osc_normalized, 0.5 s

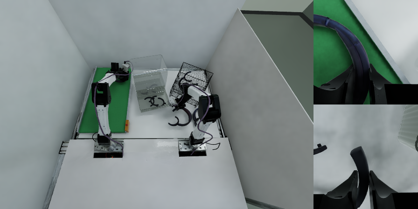R 279 -204 64, -21 48 -85, 92 40 0, 14. L 602 235 51, 62 -42 -66, -58 -82 -3, 15. Camera -164 1 964, 47 -4 -88, -2 -100 4

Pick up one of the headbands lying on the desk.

[0.003, 0.001, -0.001, 0.000, 0.000, 0.000, 1.00, 0.000, 0.000, 0.000, 0.000, 0.000, 0.000, 1.00]
